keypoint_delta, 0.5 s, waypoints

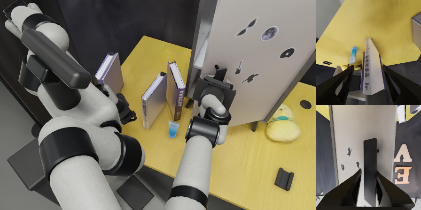R 184 540 449, 40 34 85, -90 -1 43, 32. L -112 860 541, 42 87 26, -53 0 85, 72. Camera 1064, 0 83 56, 100 -1 0

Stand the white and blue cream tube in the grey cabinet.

R562500376526501473543502485 L602579425517482515520482527
